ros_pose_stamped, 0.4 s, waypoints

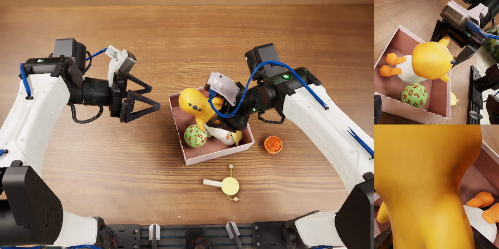R 298 -48 141, 2 64 -77, 90 -34 -27, 57. L 316 106 218, 5 -93 -36, -73 -28 62, 93. Camera 64 29 785, 31 -1 -95, -2 -100 1
right_pose: {position: {x: 0.2979, y: -0.0479, z: 0.1407}, orientation: {x: -0.798, y: -0.498, z: -0.189, w: 0.284}}
right_gripper: {position: 0.0571}
left_pose: {position: {x: 0.3157, y: 0.1063, z: 0.2184}, orientation: {x: 0.761, y: -0.317, z: 0.247, w: 0.508}}
left_gripper: {position: 0.0933}

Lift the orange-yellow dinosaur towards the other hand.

right_pose: {position: {x: 0.2979, y: -0.0231, z: 0.1571}, orientation: {x: -0.752, y: -0.539, z: -0.211, w: 0.315}}
right_gripper: {position: 0.0170}
left_pose: {position: {x: 0.3158, y: 0.1063, z: 0.2186}, orientation: {x: 0.761, y: -0.318, z: 0.248, w: 0.508}}
left_gripper: {position: 0.0943}
